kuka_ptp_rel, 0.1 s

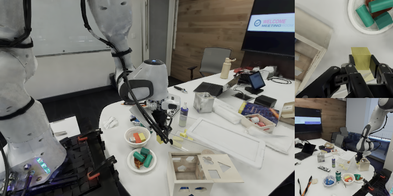R joints -15 20 2 -150 2 177 -17, 444 -99 185, 12 -1 -99, -2 100 -1, 29. Camera 133 -493 636, 46 76 -46, 85 -52 0

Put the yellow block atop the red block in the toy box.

PTP_REL {A1 -4.06, A2 0.61, A3 2.24, A4 1.23, A5 0.20, A6 -0.61, A7 -3.47}
GRIP(0.1)
